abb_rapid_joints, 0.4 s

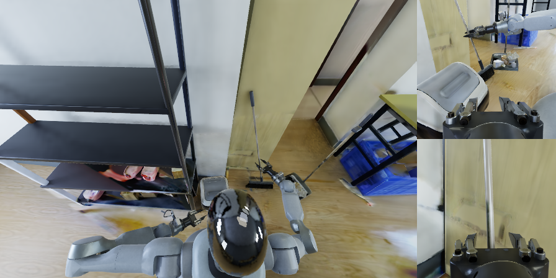R joints -47 50 25 66 26 4 -38, 658 -377 346, 87 45 -21, 48 -87 12, 58. L joints 41 -2 52 -129 -38 -17 -3, 261 88 364, 46 -79 -41, -86 -50 0, 38. Camera -49 64 1491, 65 -2 -76, -3 -100 -1
T_ROB_R: MoveAbsJ [-46.7,49.9,25.2,66.0,26.3,3.9,-38.0], vmax, fine, tool0;
T_ROB_R: g_MoveTo 57.8;
T_ROB_L: MoveAbsJ [41.2,-2.3,51.6,-129.4,-38.0,-17.2,-3.1], vmax, fine, tool0;
T_ROB_L: g_MoveTo 37.8;

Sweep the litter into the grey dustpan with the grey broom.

T_ROB_R: MoveAbsJ [-54.8,46.4,30.0,71.9,29.7,4.0,-38.6], vmax, fine, tool0;
T_ROB_R: g_MoveTo 58.3;
T_ROB_L: g_MoveTo 38.8;
